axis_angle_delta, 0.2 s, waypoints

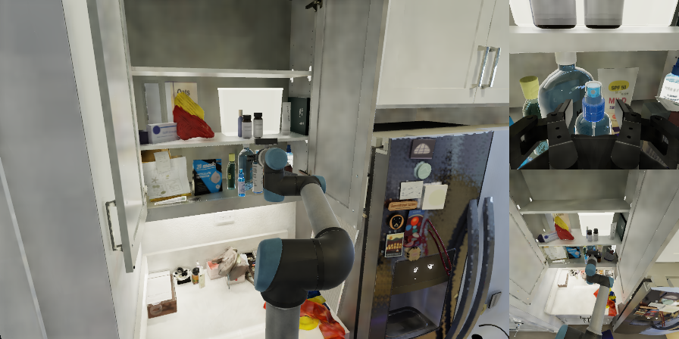R 664 -22 706, 97 -10 -21, -10 -99 0, 50. Camera -471 379 992, 91 -31 -27, -32 -95 0

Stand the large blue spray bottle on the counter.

position: 0.4 -0.1 0.1; rotation: -0.03 -1.00 0.00 0.3; gripper: 4.2
